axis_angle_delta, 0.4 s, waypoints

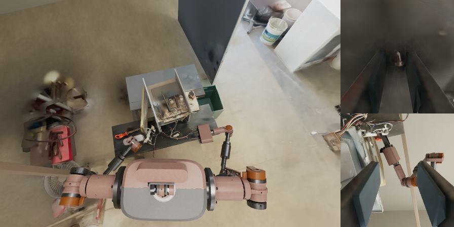R 339 -160 132, -17 96 -20, -97 -13 19, 34. L 337 265 14, 22 6 -97, 31 -95 2, 19. Camera 18 -32 1353, 38 2 -92, 1 -100 -1

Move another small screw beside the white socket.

right position: 0.0 0.0 0.0; rotation: 0.59 0.46 -0.67 0.2
left position: 0.0 -0.1 0.0; rotation: -0.50 -0.53 -0.68 0.9; gripper: 0.0
